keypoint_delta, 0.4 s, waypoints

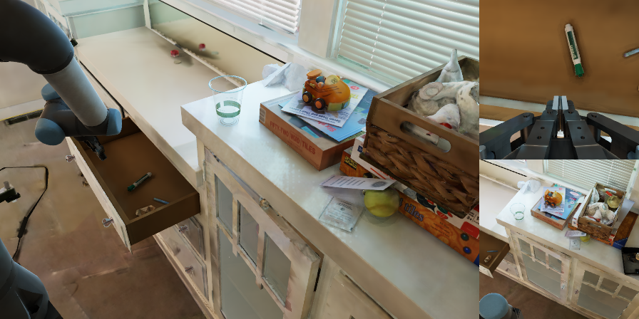R -480 775 1036, 20 96 19, 69 0 -73, 1. Camera 908, 0 61 79, 100 0 0

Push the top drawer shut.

R420523464498504481488504485
